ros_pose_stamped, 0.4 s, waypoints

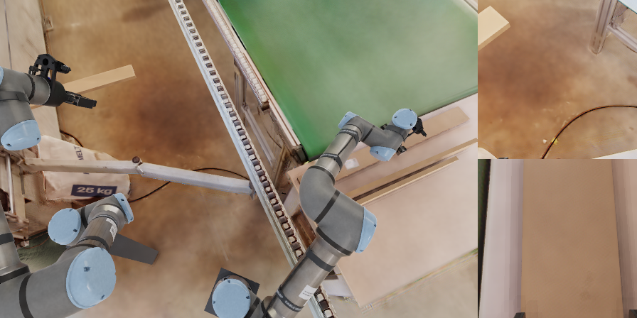R 838 -733 54, 25 -24 -94, -69 -72 0, 70. L 374 361 432, 50 0 -87, 1 -100 0, 88. Camera 44 -314 1187, 38 15 -91, 37 -93 0
right_pose: {position: {x: 0.8384, y: -0.7326, z: 0.0537}, orientation: {x: 0.914, y: -0.367, z: 0.162, w: 0.065}}
right_gripper: {position: 0.0700}
left_pose: {position: {x: 0.3736, y: 0.3605, z: 0.4316}, orientation: {x: -0.967, y: -0.004, z: -0.257, w: 0.001}}
left_gripper: {position: 0.0876}

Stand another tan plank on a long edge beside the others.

right_pose: {position: {x: 0.8398, y: -0.7317, z: 0.0507}, orientation: {x: 0.914, y: -0.367, z: 0.162, w: 0.065}}
right_gripper: {position: 0.0876}
